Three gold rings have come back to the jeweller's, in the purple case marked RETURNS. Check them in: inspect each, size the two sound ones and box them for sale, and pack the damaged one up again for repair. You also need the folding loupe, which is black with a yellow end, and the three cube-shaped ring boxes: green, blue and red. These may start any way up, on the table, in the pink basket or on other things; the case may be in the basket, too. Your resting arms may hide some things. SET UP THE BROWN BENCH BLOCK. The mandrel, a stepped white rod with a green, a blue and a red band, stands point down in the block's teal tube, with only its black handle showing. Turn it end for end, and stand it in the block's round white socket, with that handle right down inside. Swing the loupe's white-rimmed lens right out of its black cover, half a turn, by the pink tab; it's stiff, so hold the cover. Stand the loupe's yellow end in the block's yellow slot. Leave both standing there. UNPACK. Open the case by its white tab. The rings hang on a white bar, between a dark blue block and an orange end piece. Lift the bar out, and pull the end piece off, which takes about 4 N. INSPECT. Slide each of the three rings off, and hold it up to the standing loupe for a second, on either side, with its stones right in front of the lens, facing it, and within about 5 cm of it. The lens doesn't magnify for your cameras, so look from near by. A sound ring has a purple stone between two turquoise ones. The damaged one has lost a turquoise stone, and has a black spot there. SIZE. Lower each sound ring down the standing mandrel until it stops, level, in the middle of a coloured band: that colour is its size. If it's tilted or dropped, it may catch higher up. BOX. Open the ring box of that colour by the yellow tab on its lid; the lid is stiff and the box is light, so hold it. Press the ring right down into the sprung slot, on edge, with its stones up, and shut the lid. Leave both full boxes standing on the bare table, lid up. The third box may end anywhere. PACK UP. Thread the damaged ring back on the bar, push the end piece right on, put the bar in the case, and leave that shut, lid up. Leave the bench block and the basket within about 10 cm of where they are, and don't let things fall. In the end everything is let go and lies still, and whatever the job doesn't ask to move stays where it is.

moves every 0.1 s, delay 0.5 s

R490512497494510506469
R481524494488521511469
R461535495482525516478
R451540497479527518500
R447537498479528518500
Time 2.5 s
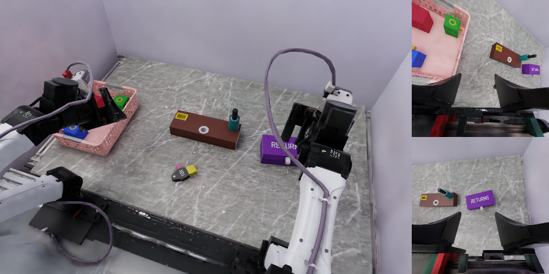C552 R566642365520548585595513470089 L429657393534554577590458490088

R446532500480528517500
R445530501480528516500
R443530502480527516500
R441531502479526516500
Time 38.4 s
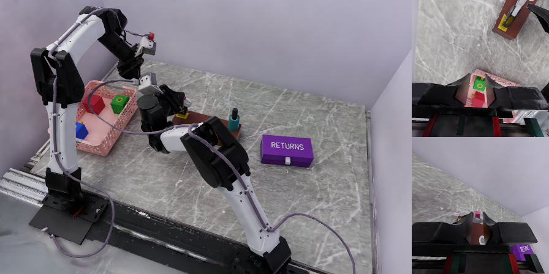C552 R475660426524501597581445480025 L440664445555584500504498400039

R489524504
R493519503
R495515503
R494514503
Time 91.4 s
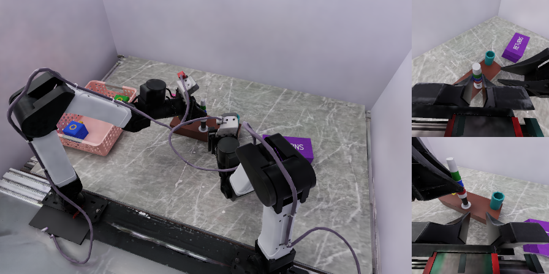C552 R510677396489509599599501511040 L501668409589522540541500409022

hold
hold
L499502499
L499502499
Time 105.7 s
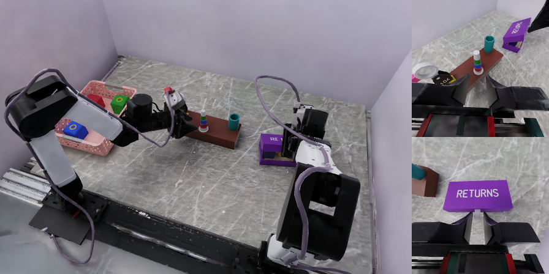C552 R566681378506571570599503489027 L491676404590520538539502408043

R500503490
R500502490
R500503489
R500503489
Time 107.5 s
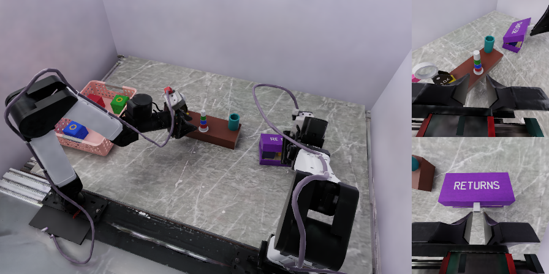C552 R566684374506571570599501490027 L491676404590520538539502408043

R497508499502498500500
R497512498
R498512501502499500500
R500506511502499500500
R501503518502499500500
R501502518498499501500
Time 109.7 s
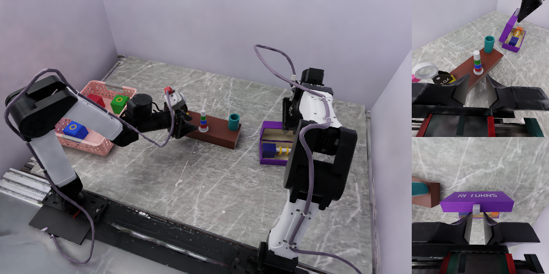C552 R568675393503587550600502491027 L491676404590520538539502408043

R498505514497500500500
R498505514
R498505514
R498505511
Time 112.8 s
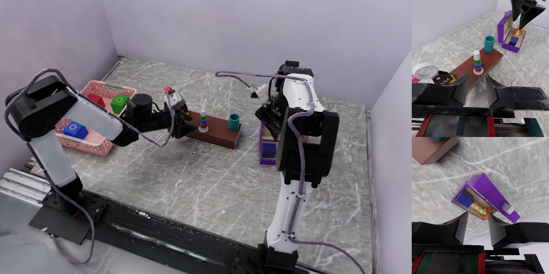C552 R560678392494597522575490565052 L491676404590520538539502408043

R492514482488475496500
R497513482490484497500
R500511484492491499500
R501509485493495500500
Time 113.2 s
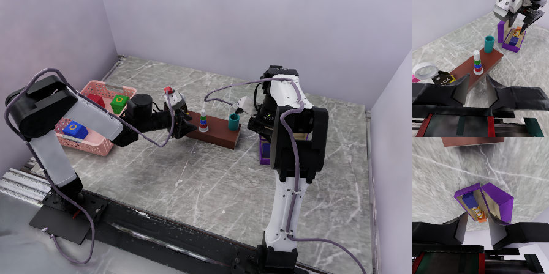C552 R555681390497600509535493593052 L491676404590520538539502408043

R501508485493496500500
R501508485494497500500
R500507486494498500500
R500505490496499501500
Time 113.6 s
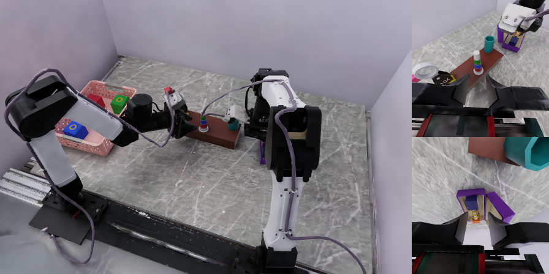C552 R552683390500600505514495599052 L491676404590520538539502408043

R500500496
hold
hold
hold
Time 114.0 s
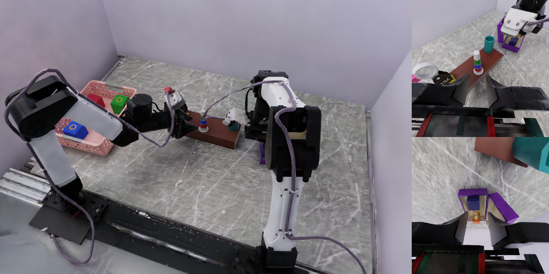C552 R552684388501600501510499599052 L491676404590520538539502408043

R500504500
R502508501502502501500
R501512501
R501513504503502500500
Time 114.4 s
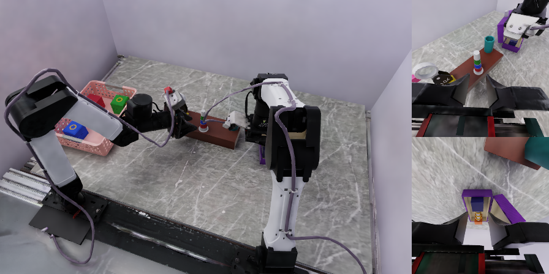C552 R552685386501600498509502600052 L491676404590520538539502408043

R501507508504502500500
R502506509504502500500
R501506508504502500500
R501508506503502500500
R501510505
R501510506
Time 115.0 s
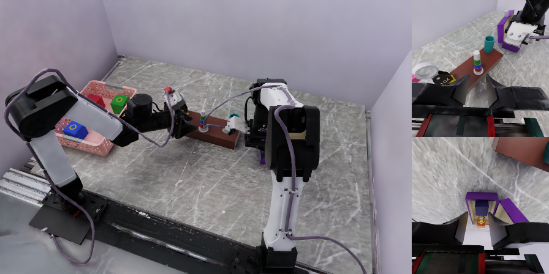C552 R552689383501600495509505600052 L491676404590520538539502408043

R501511506502501500500
R501509506
R501507506
R501505506
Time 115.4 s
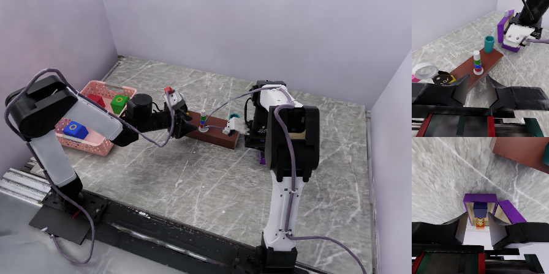C552 R552691384501600497509503600052 L491676404590520538539502408043

R501505505
R501504505
R501504504
R501503503
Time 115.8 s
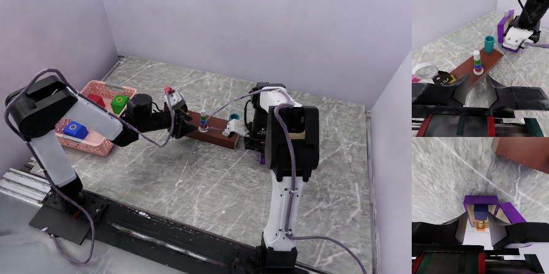C552 R552692383501600497509503600052 L491676404590520538539502408043

R501501502
hold
hold
hold
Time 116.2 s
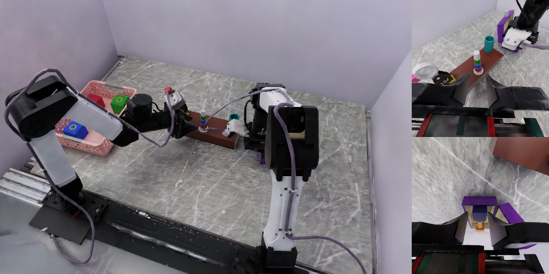C552 R552693384501600497509502600052 L491676404590520538539502408043

hold
hold
R500499500500501500460
R500499500500501500460
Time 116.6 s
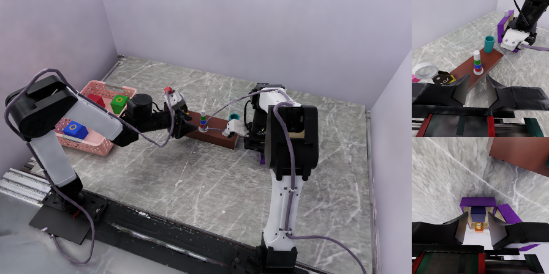C552 R553694385501600498509502600052 L491676404590520538539502408043

R500499500500500500460
R500499499499500500467
R500499500500500501467
R500499500500500501467
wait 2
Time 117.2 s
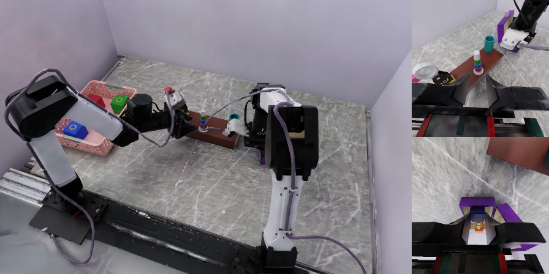C552 R553694385501600499510501600034 L491676404590520538539502408043

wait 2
R500493498498500500490
R499486497497500500490
R499476496497501500490
R499467495
R501457496500506499490
R503451497502510498490
R506457495504523497490
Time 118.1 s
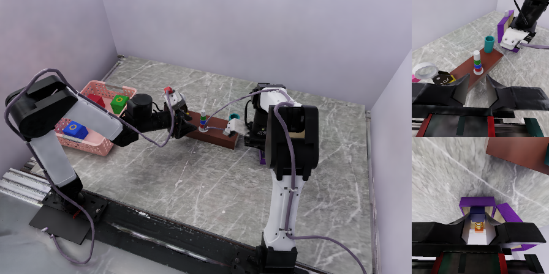C552 R553694385500600498510502599034 L491676404590520538539502408043

R508466491505533497490
R510475484504539497490
R511476482504541497490
R511476482505542497490
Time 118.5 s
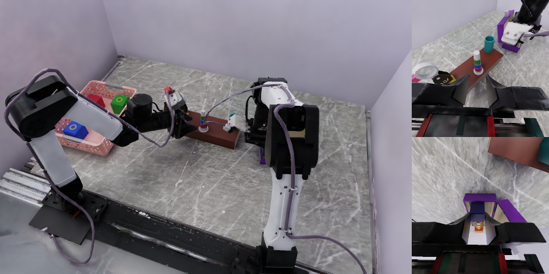C552 R552688384498600494513506599034 L491676404590520538539502408043

R510476481505542497490
R509475479505542497490
R509475480505541497490
R509476480505541497490
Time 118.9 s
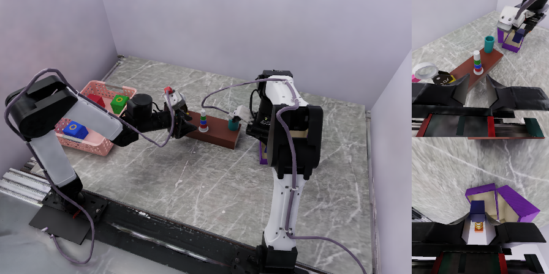C552 R554684382497600494540506592034 L491676404590520538539502408043

R509478481505541497490
R508479481505541497490
R508479482505541496490
R507480483505541496490
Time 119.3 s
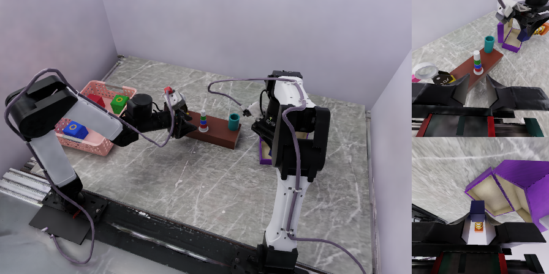C552 R557683378497600494572506569034 L491676404590520538539502408043

R507480483506541496490
R507482482506542496490
R507482482505542496490
R505483482505542496490
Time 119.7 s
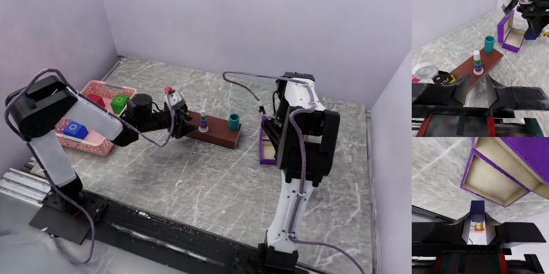C552 R560682373496600495591506540034 L491676404590520538539502408043

R504485483505541495490
R502487481505541495490
R501488480505541495490
R501489480505541495490
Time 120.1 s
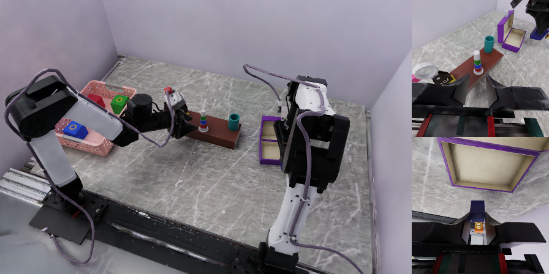C552 R563681367495600496600504497034 L491676404590520538539502408043

R501490480505541495490
R500492480505541495490 L487507491499501503516
R498493479504541495490 L474514482497503507516
R498494479504541495490 L463521461495508515512
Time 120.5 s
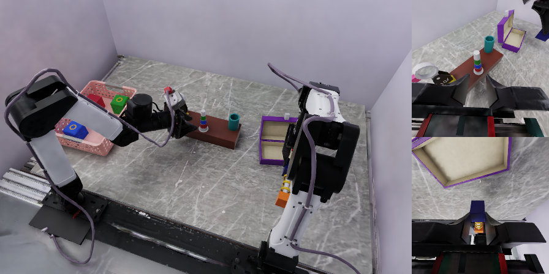C552 R564681362495600497593503463034 L491676404590520538539502408043

R498495479504541495490 L458522442493513523500
R499496479503541495490 L480515430494520527500
R499497478503541495490 L499516426494524531500
R499497478503541495490 L518523422493528535500
